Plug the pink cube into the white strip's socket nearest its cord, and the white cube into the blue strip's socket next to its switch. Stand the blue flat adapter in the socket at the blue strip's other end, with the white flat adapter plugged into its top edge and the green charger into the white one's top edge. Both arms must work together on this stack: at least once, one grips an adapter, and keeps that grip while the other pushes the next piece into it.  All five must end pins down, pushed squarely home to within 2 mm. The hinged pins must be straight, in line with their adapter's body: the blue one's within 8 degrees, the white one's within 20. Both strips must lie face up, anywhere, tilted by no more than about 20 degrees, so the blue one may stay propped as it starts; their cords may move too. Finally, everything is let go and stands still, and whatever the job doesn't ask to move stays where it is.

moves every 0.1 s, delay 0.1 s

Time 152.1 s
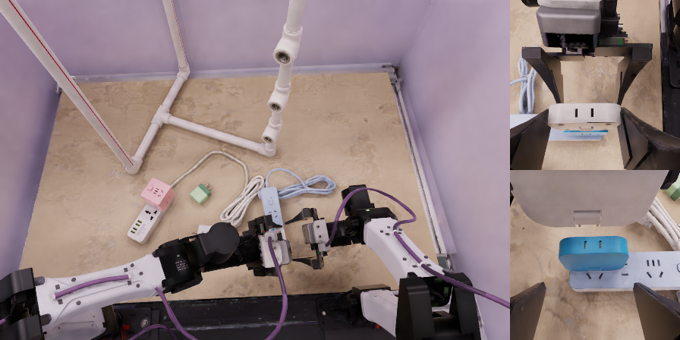C566 R523712299407535493485480597085 L520687294591534522515520403065

R499494498500500504500 L501507500
R499494497500500504500 L501507500
R499494497499500504500 L501507500
R499495498499500503500 L500507500
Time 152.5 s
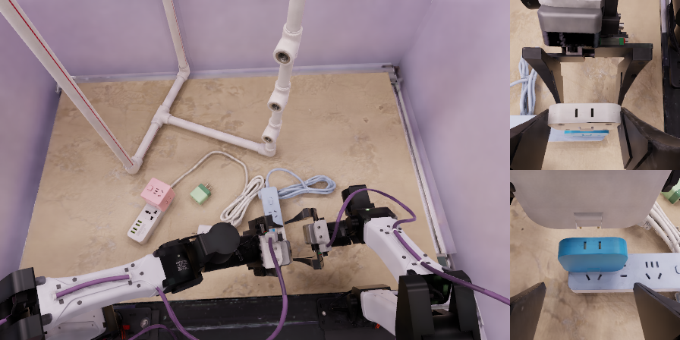C566 R522712299406534493485479597085 L520687294592534522515521403065

R500496498 L499506500
R500498499 L500503500
hold
hold
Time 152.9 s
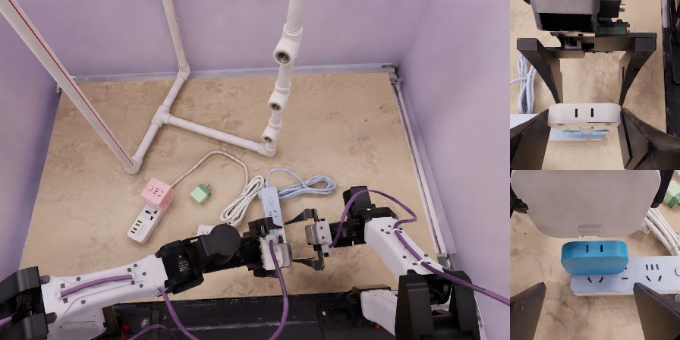C566 R522711298405532493486479597085 L520689294591535522514523404065

hold
R500500502
R500499502
R500499502
R500499502
R500499502
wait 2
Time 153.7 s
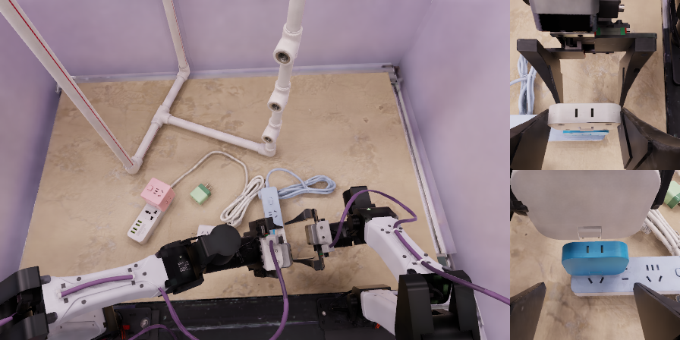C566 R522711298405531493486479597085 L520689294591534522514523404065

hold
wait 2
R496502502501499501500
R492504503502498501500
R487505503502498502500
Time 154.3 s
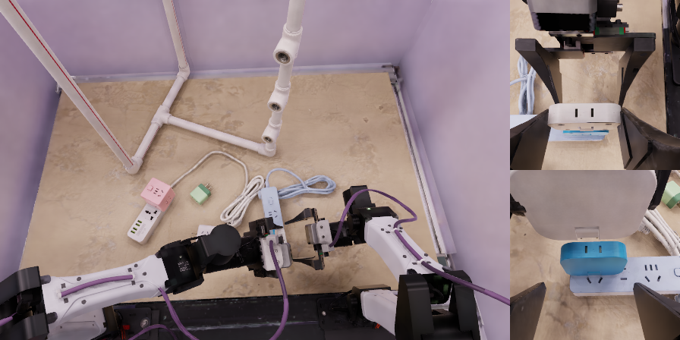C566 R522710298405532493486479597085 L520689294591534522514523404065

R484507501
R485508498
R488506498
R490504500
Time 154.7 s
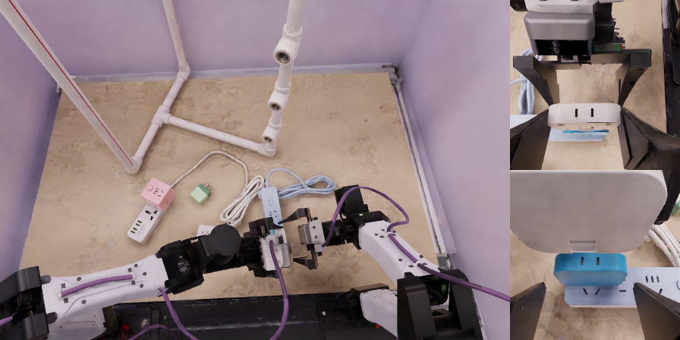C566 R518712299405531491483478596085 L520689294591534522514523404065

R490505500
R490506499
R491506499501500499500
R495505500
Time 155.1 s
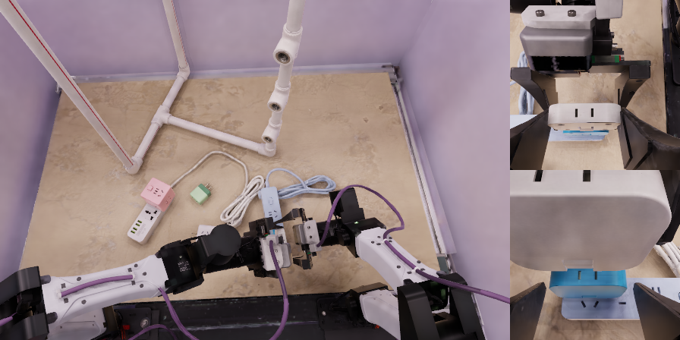C566 R515712299405529490483478596085 L520689294591534522514523404065

R498506500
R501507499
R502508498
R502509497
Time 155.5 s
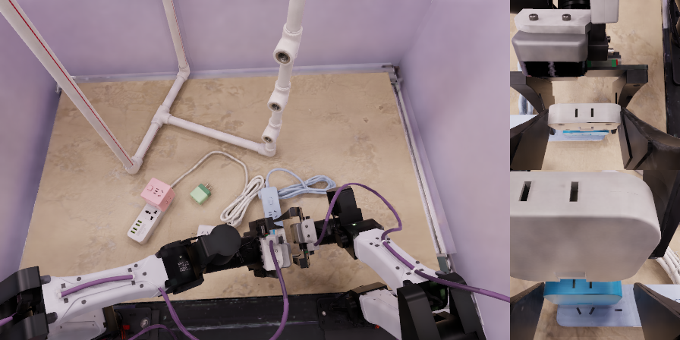C566 R513712299405528490483477596085 L520689294591534522514523404065

R502509497
R501507497
R501504499
hold
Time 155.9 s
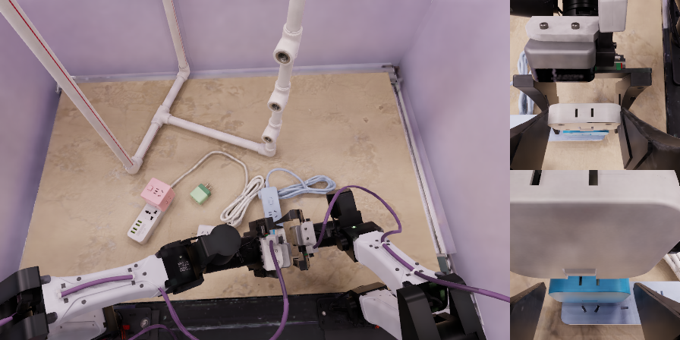C566 R514713298405530491483477596085 L520689294591534522514523404065

hold
hold
hold
hold
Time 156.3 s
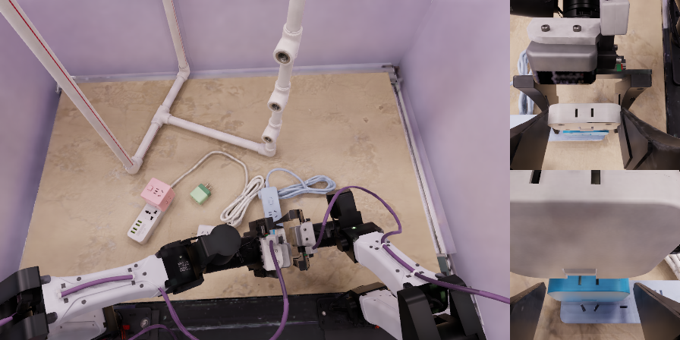C566 R514714299405531491484476596085 L520689294591534522514523404065

R500500500499500501466
R500500500499500501466
R500500500499500501476
R500500499499500501488
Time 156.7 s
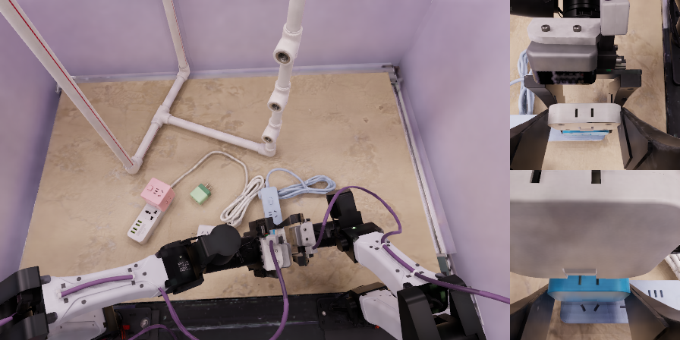C566 R514714299405531491484476596065 L520689294591534522514523404065

R499500499499500501488
R499500499499500501488
hold
hold
